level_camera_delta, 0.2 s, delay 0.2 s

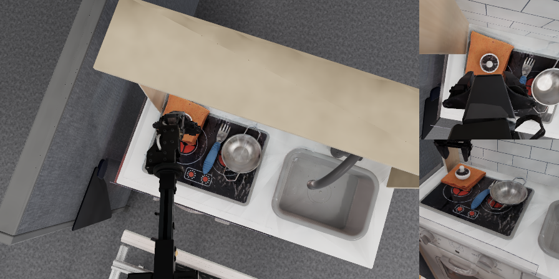R -65 812 130, 3 97 26, 99 1 -12, 53. Camera 918, 0 99 12, 100 0 0

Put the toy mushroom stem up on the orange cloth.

R494473485500500500502
